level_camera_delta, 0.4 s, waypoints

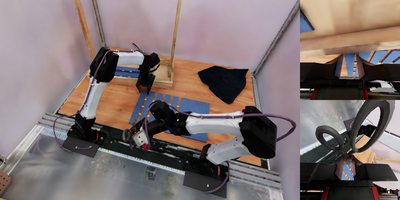R -76 688 383, -87 48 -10, -45 -71 54, 26. L -36 795 732, 3 99 11, 96 1 -28, 48. Camera 810, 0 77 64, 100 0 0

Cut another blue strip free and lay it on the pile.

R500496505503505501474 L500503501500500500499
